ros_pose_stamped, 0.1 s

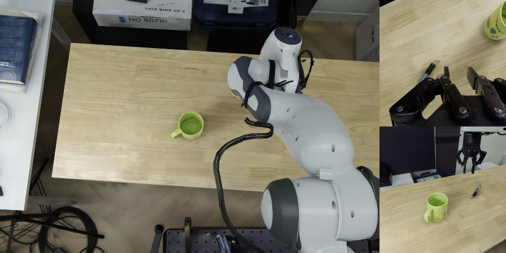R 560 26 159, -27 15 -95, 49 87 -1, 37. Camera 261 226 1340, 19 0 -98, -2 -100 0
pose: {position: {x: 0.5601, y: 0.0261, z: 0.1589}, orientation: {x: -0.253, y: -0.955, z: -0.036, w: 0.152}}
gripper: {position: 0.0369}

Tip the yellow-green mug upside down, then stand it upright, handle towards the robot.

pose: {position: {x: 0.5368, y: 0.0655, z: 0.1705}, orientation: {x: -0.196, y: -0.974, z: -0.022, w: 0.110}}
gripper: {position: 0.0375}
